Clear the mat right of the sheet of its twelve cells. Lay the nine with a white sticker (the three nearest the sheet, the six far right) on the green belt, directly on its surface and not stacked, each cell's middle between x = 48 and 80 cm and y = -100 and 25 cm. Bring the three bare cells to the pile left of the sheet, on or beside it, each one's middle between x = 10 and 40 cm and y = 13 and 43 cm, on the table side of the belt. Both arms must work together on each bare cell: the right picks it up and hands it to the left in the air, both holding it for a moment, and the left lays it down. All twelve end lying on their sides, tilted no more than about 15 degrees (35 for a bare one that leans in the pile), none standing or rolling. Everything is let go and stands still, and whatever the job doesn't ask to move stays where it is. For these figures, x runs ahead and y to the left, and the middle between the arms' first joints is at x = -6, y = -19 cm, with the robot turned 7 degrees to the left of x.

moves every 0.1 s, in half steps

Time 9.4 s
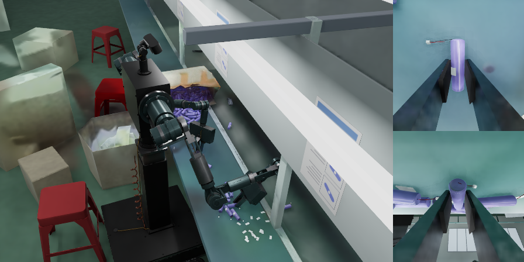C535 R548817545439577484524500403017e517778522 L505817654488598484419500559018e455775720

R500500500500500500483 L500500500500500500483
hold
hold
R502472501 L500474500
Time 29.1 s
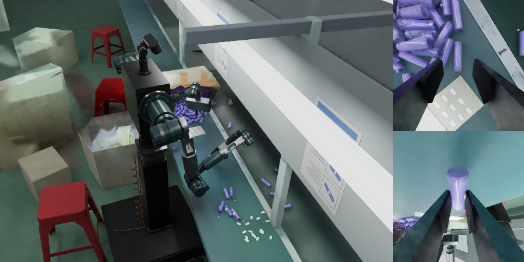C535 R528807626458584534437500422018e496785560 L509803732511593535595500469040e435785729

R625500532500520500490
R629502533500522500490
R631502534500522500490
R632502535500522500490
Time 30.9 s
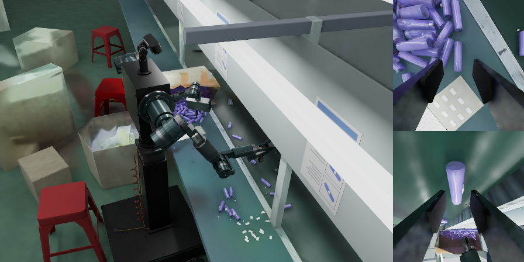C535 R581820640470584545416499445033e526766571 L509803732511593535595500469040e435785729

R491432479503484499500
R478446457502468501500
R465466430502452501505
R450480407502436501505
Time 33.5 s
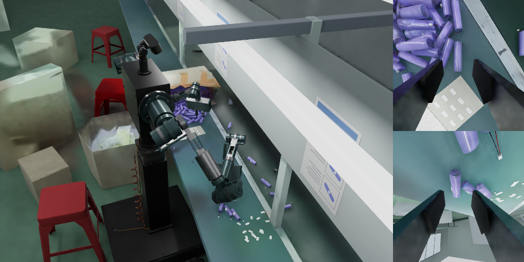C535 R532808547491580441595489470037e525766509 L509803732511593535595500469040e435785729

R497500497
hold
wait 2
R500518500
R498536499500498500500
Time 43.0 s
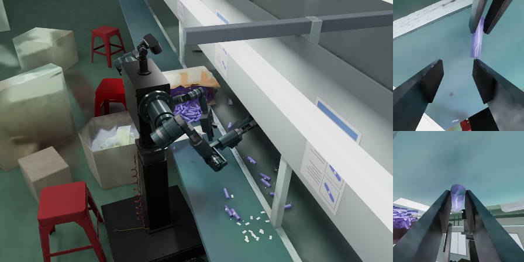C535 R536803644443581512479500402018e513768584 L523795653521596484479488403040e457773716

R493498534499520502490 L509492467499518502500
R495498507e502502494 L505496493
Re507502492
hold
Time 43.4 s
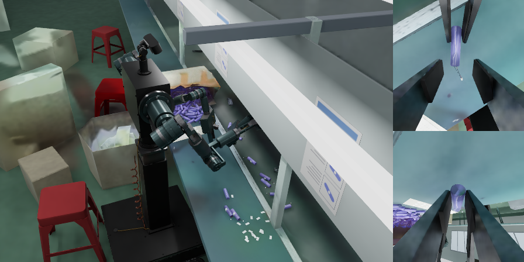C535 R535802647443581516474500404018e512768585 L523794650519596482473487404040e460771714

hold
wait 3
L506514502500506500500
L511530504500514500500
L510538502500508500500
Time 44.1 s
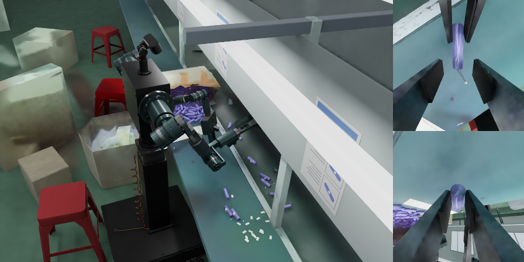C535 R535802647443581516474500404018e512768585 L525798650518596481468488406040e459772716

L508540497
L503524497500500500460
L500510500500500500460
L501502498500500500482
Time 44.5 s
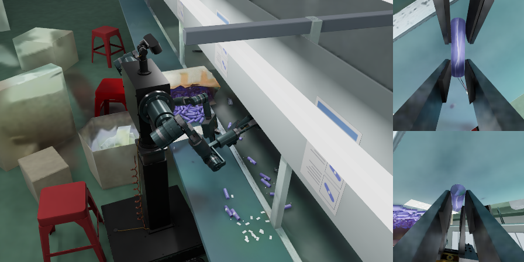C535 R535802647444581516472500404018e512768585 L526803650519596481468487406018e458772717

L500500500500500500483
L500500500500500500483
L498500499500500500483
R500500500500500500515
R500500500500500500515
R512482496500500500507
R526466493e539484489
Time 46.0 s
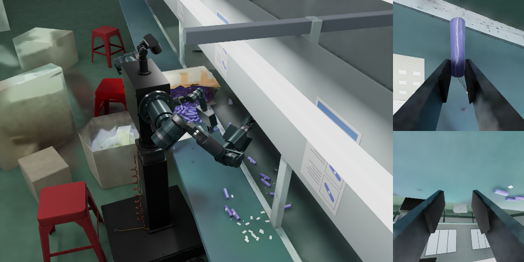C535 R539797611451580464560500420037e531762568 L523803688524597509556494417018e447780720

R495520397498424499500 L488504611503422503490e493502517
R495520397497422501500 L488502611503422503490e504498523
R495518397496424500500 L491500615503422503490
R497518398496424499500 L492502613501420503490
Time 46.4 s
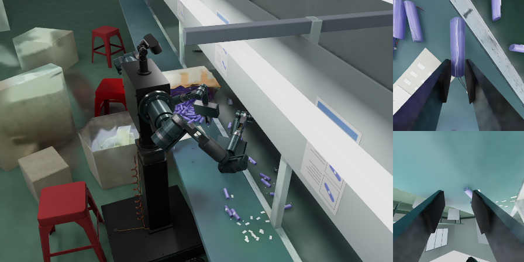C535 R538801589480579442595500468037e535763551 L521804713511597522594497465018e446781723

R496524402498426499500 L491512610500424504490e511492526
R496528406498428499500 L491522604500428504490e511490537
R495528425498444499500 L493534583501444503490
R496526445498460499500 L494544560501458503490
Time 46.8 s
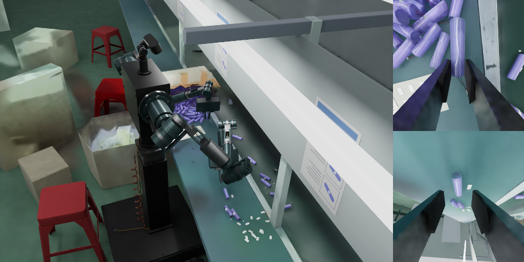C535 R537806573508578438599500513037e537761534 L519808732498597525600499510018e447779727

R499514470498480499500 L496542531501478503490e493502528
R500504489 L499540508e489502532
L499524504500500500514
L497508501500500500510
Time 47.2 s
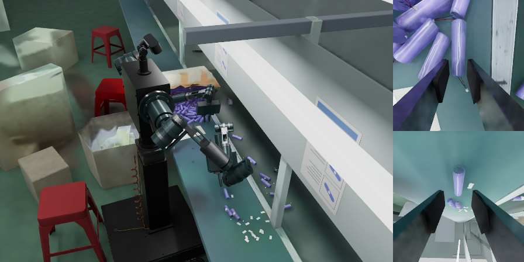C535 R537808569513577438598500522037e537761530 L519816735495597525598501519027e446780731

hold
Le501498513
Le501498513
hold
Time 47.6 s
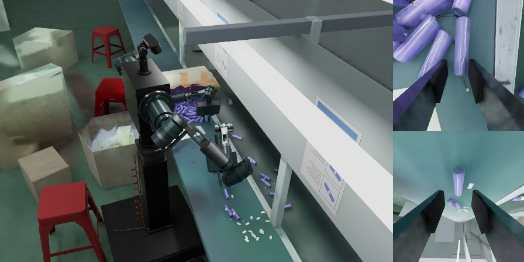C535 R537808569513577438598500522037e537761530 L518817735494597525598501519028e446780732

hold
hold
hold
R499518502500504500500 L500476500
R501536503500506500500 L500452500
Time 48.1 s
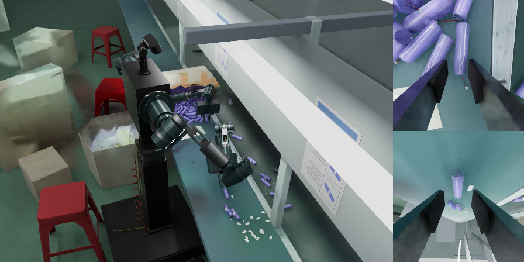C535 R538811569513578438598500520037e537761530 L518814735494597525598501519028e447779733

R500540500 L503446499500500500512
R498538499 L503450499500500500512e522482520
R498524499500500500462 L504464501e516484526
R499508497500500500462 L503476503
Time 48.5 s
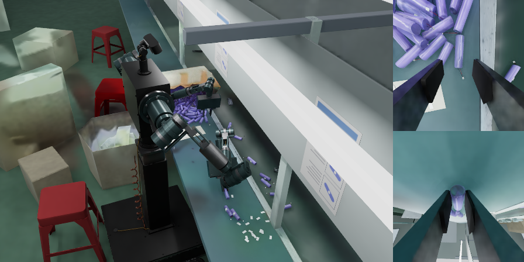C535 R538817569512578438598500519017e535763529 L519804735494597525598501519040e451776735

R500502500500500500483 L502490501
R500502500500500500483
R500502500500500500483
hold
R500472500
R500444500
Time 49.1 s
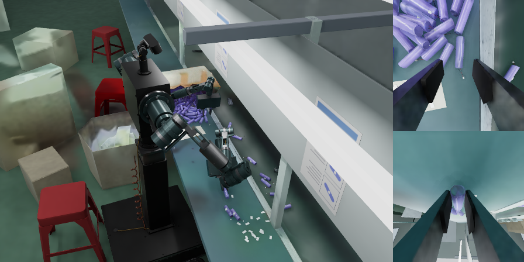C535 R537814569512577438598500519017e536763531 L519804735494597525598501519040e451776736

R503446520500516500490 L504498480498516499500
R502458539500534500490 L507494460498532499500
R502472565502554501490 L510492435500554500500e507492520
R505486579500568500490 L514492420500570500500e512488524
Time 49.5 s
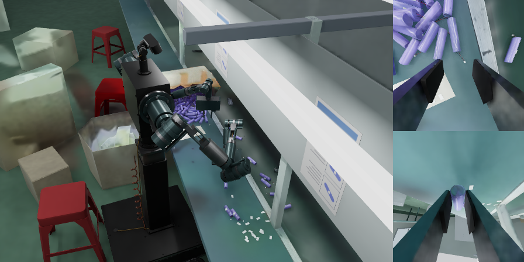C535 R538806578492577437599499487017e536763541 L520803724502597524599501488040e452775737

R502494589502574501490 L515490412498576499500
R502496593502578501490 L518488406497578501500
R503496591499578502490 L518490406499578502500
R502496593499578502490 L518488406500578500500
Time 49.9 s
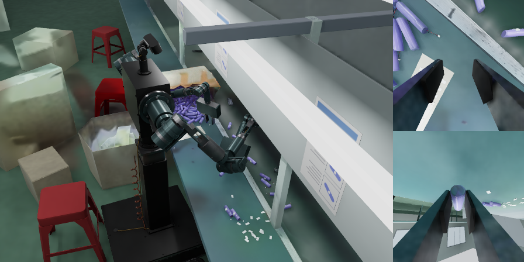C535 R539804598459577452574498433017e532765558 L524801704514598517575501434040e457772738

R504496594502578501490 L518488406498578499500
R506496595504578501490 L518488406499578502500e521488474
R505496592501576503490 L517488408501576503500e522490461
R505496592500576500490e463510550 L517490403497576501500
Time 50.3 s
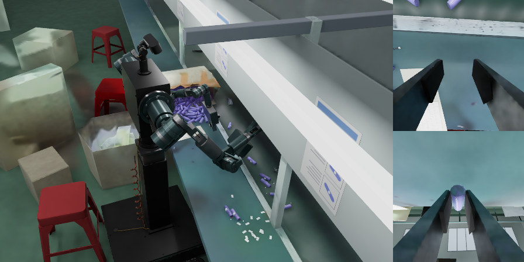C535 R541804618440578485523499403017e527765569 L528798683520598505523501403040e462768734

R506494595502578501490e456516547 L517488403499578502500
R506494595504580501490 L518488406502578501500
R506496588501574503490 L516488410500574500500e528476455
R506496584501570503490 L515488413501572503500e525478447
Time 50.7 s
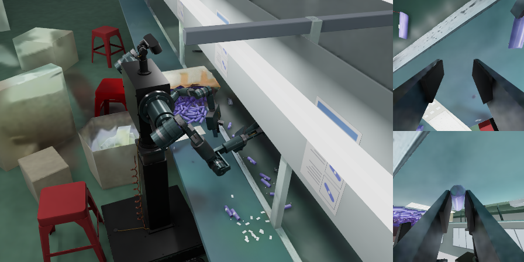C535 R543803639442578522464500407017e517769578 L531796663518598494464501407040e470761728

R502496565500556500490 L511492429501556503500
R499498547502540501490 L509492450500540500500
R499500525502520501490e487510495 L505496476500520500500
R498500506e507504488 L501498496e497504490
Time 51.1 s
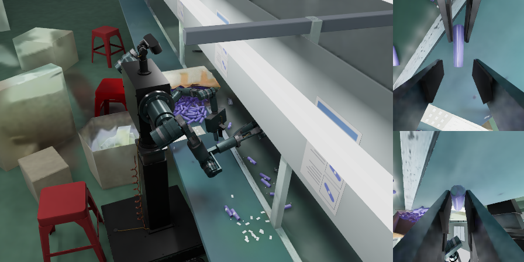C535 R542802648448577537443501418017e510772581 L533795654515598490443500418040e473757723

Le497506492
hold
hold
hold
L501516498
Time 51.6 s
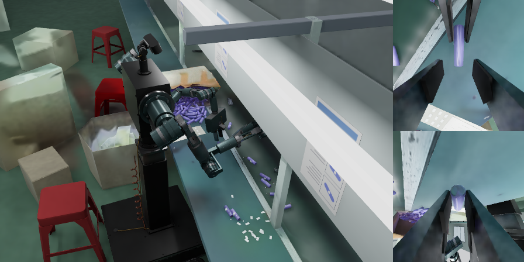C535 R542803648449578537443500418017e510772580 L533795654515598490443500418040e473758722

L504530495500502500500
L504538495
L506542496e482522486
L503526499500502500460e483520483
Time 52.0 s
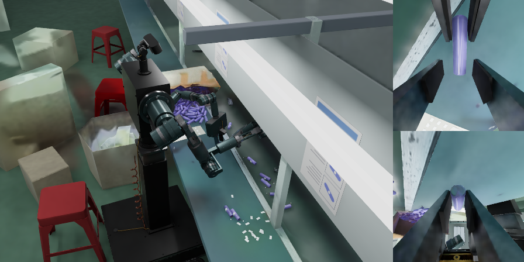C535 R542803648449578537443500418017e510772580 L534803654515598490442501419029e471761721

L498510499499500502460
L498502499500500500483
L500502500500500500483
L500502500500500500483
hold
R500500500500500500515
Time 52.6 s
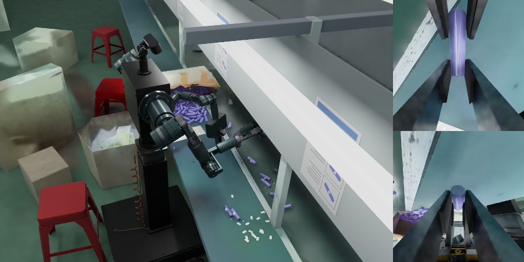C535 R542803648449578537442500418021e511772580 L534804653515598490442500419018e469762720

R500500500500500500515
R512484492500500500507
R524466484e534490483
R523464458500504500500e528502466 L498500521500482500490e485516494
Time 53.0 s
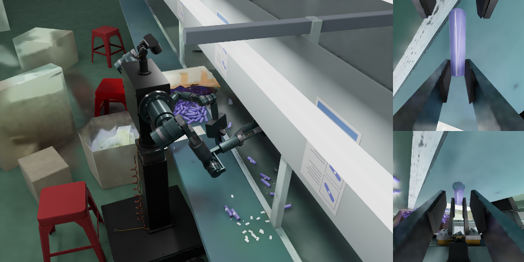C535 R545798645449577537442501418032e513772577 L534803654515598490444500417018e469763720

R521468431501508498500 L497500542500464500490e475526497
R510482409501512496506 L492502564499442502490
R499496388501516496506 L492502587499424502490
R490510382501518496500 L490504595499418502490
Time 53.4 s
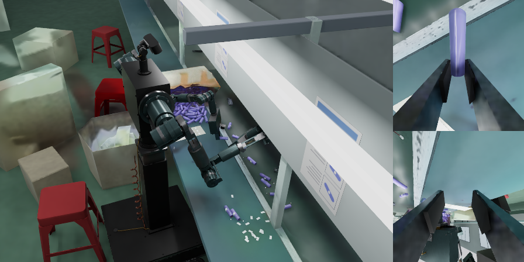C535 R547794624454578543435503424038e511778566 L533803669518598498489500401018e463769721

R485518380500520496500 L489504599499414502490
R482520381500520496500 L489504599500414500490
R484518382500518496500 L490504597500414500490
R485518380499518497500 L490502597497414501490e487510521
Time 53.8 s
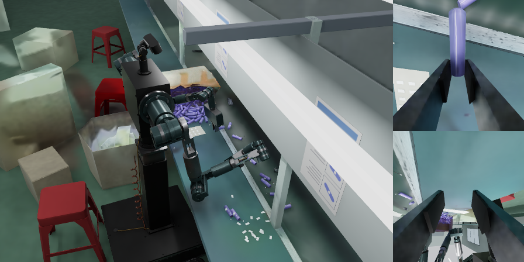C535 R544797602462579549426505433038e501786553 L531804689516598509546501411018e457774722

R484518378501520496500 L489502599497414501490e493504529
R480518381501520496500 L492502602500416500490
R481518379500520496500 L490502601500414500490
R483518379500518496500 L489502599499414502490
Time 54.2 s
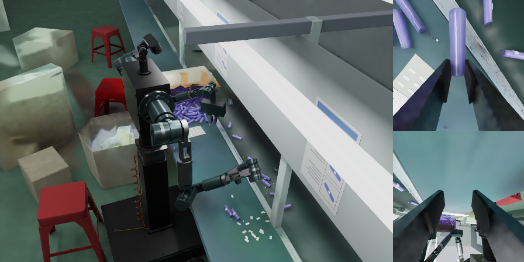C535 R540801573473579555416509446038e489790538 L529804714506598517594500467018e455775726

R482516377499520497500 L491502600497412501490e505492530
R482522383499520497500 L492512596498416499490e504494540
R483528386500518496500 L493522600502420501490
R487528413499514497500 L492534574500438500490
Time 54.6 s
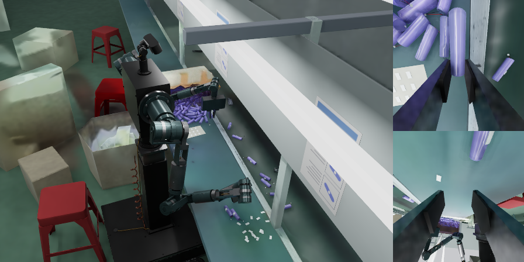C535 R536806549483580558410512458038e479791527 L527808734494599516596501528018e455774730

R491526434498510499500 L493542551498454499490
R494516467 L494544526500478500490e488504532
R497504492 L498542506e487504538
L499524502500500500514
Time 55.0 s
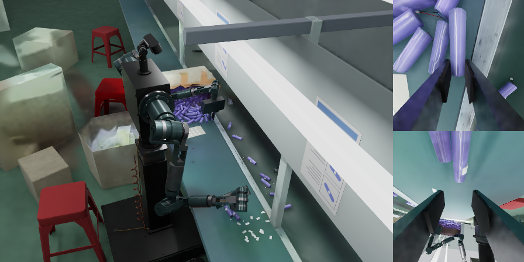C535 R535808543485580558409512460038e475791523 L527816739493599515591500542021e453775734

Re490496477 L497508501499498502510
Re490496477
R497502497 Le501498513
Le499498514
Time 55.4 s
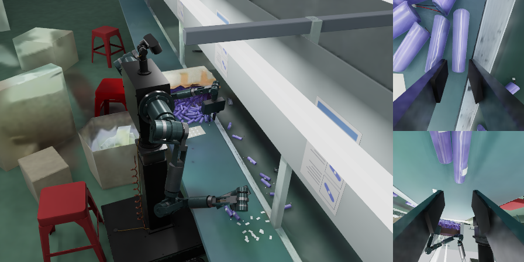C535 R535808542485580558409512460038e475790521 L527817738493599514591500542028e453775735

hold
hold
hold
hold
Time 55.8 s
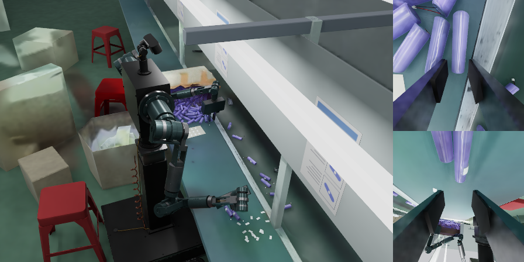C535 R535808542485580558409513460038e475790521 L527817739493599515590500543028e453775736

hold
hold
hold
hold
R501518498500502500500 L500474500
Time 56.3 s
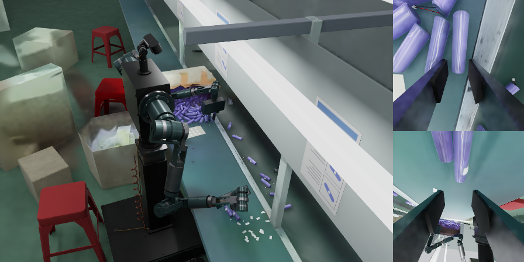C535 R536809542486580558409513460038e474790521 L526816739492599515591501542027e453774736

R504534495500506500500 L500450500
R499538497 L502446501501502498535
R498538499 L504450501501502498535e518482520
R498524499500498500462e485496483 L503464499500500500514e515484523
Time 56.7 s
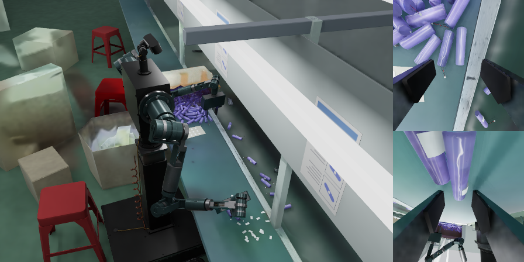C535 R536816542487580558408513462028e470790520 L526806738492599515591501542063e456772738

R497508501500498500462e490494481 L502476501
R498504499499500502483 L501490503
R500502500500500500483
R500500500500500500483
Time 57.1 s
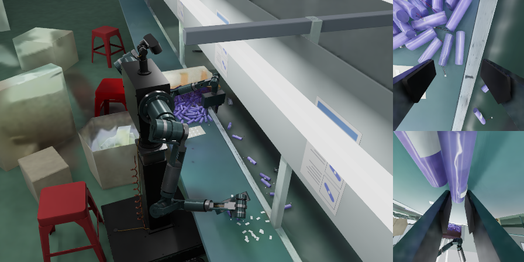C535 R536817542487580558409513462018e470790519 L526804739492599515591501542063e457771739

hold
R500472500
R500446500
R518450520
R533460541500504500490
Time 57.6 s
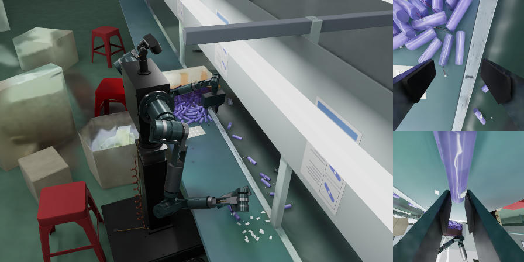C535 R538809545486580558408512463018e475790520 L526804739492599515591501542063e457771739

R550476569499506502490
R564490590499506502490e557502540
R568496600499506502490
R571500603499508504490
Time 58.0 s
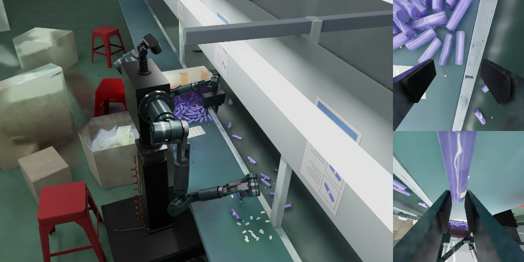C535 R551807563488581557406509468018e487790529 L526804739492599515591501542063e457771739

R570500607500506504490
R570500605501506503490
R572500606499506502490
R570500605499506504490
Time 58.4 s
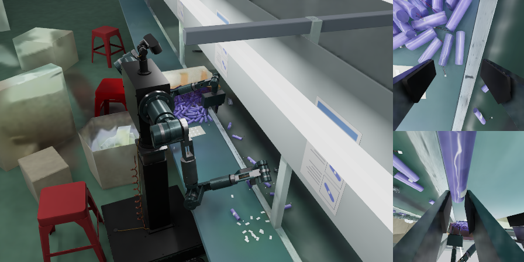C535 R565808583489581557404506473018e498788540 L526804739492599515591501542063e457771739

R571500603500508504490
R570500605500508504490
R572498606500506504490
R570500605500506504490
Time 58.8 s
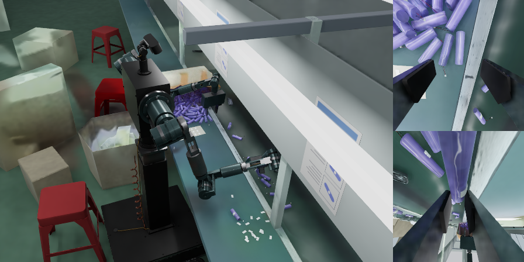C535 R581809605490581558402503479018e510782553 L526804739492599515591501542063e457771739

R567514602501508503490e546458570
R564532598500506504490e540458567
R549546577500504504490
R537552560501504503490
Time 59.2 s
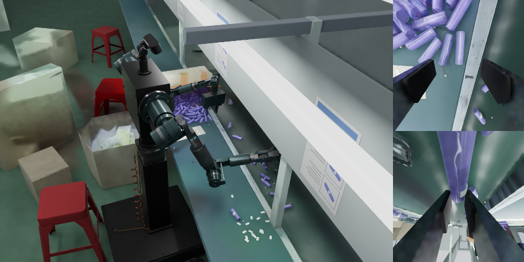C535 R596817626491581558401500485018e520774566 L526804739492599515591501542063e457771739

R517550528
R500542506
R498526499500500500515
R498508499500500500515
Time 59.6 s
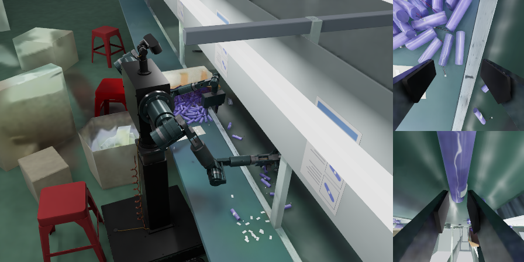C535 R597824629491581558401499486029e520773567 L526804739492599515591501542063e457771739

R500502500500500500507
hold
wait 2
R500466500
R500430500
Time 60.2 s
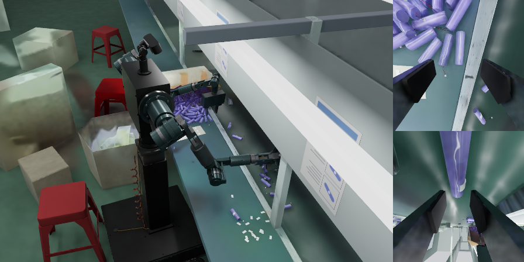C535 R596822629491581558401500485033e520773567 L526804739492599515591501542063e457771739

R492432477493508497500
R480446451486518497500
R462468423477528498540
R451484401470536499540
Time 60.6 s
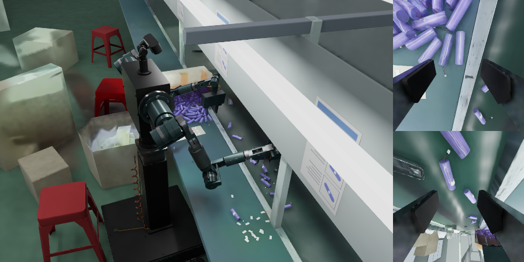C535 R591809616501588547400500502063e514778565 L526804739492599515591501542063e457771739

R443494389467540502526
R443498383466540504507
R441496382465540508500
R440494384467542508500e468518479
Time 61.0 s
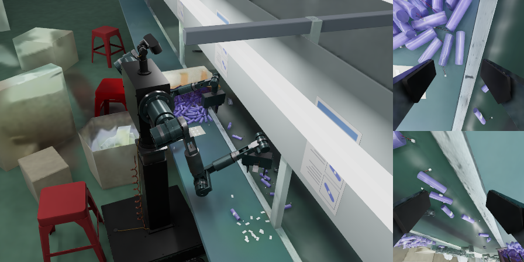C535 R578808591507597521405500533079e504784559 L526804739492599515591501542063e457771739

R441496387470542512500e476514480
R442496385469542514500
R442496385470540516500
R440496384472542521500
